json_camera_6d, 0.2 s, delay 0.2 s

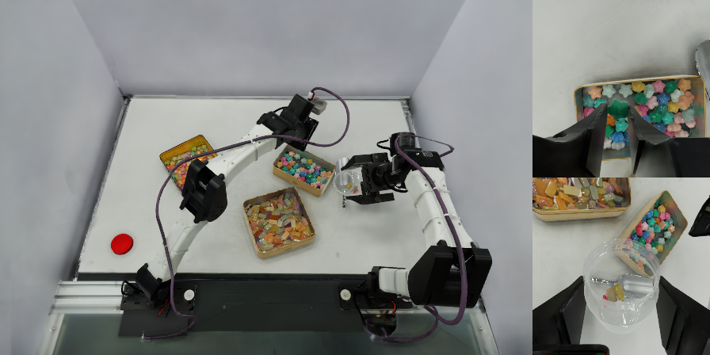R 236 15 893, -32 16 93, -14 -98 12, 73. L 117 -115 1028, 42 -8 90, 80 50 -33, 20. Camera 943, 1 -52 -86
{"right": {"position": [0.236, 0.015, 0.893], "rotation": [-0.938, 0.091, -0.334, -0.139, -0.983, 0.121], "gripper": 0.073}, "left": {"position": [0.117, -0.115, 1.028], "rotation": [0.425, -0.861, -0.278, 0.802, 0.501, -0.325], "gripper": 0.020}}

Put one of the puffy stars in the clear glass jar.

{"right": {"position": [0.236, 0.015, 0.893], "rotation": [-0.938, 0.090, -0.334, -0.137, -0.983, 0.120], "gripper": 0.032}, "left": {"position": [0.117, -0.112, 1.033], "rotation": [0.431, -0.861, -0.270, 0.803, 0.503, -0.321], "gripper": 0.016}}
